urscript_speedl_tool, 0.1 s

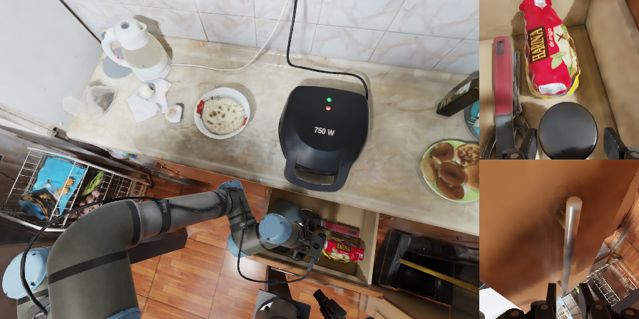R 159 920 -250, -58 34 75, -12 87 -49, 24. L 142 906 -79, 44 87 -21, -42 -1 -91, 64. Camera 814, -12 96 26, 99 13 0

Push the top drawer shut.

speedl(in_tool([0.000, 0.000, 0.000, 0.00, 0.00, 0.00]), a=5) # right
rq_move(183) # right
speedl(in_tool([0.016, -0.002, -0.057, 0.00, 0.00, 0.00]), a=5) # left
rq_move(67) # left
